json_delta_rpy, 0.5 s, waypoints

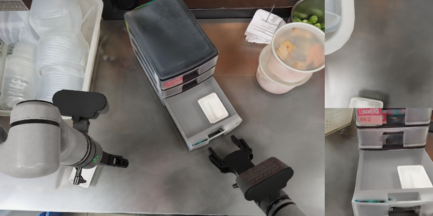R 300 -121 33, 72 39 -58, 48 -88 0, 61. L 247 164 82, 6 -4 -100, -10 -99 3, 61. Camera 147 -3 713, 36 6 -93, 3 -100 -5

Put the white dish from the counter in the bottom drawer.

{"right": {"position": {"x": 0.1, "y": 0.1, "z": 0.2}, "grip": 1.00}, "left": {"position": {"x": -53.0, "y": 91.1, "z": -5.4}, "rotation": {"roll": 2.1, "pitch": 3.8, "yaw": -9.9}, "grip": 1.00}}
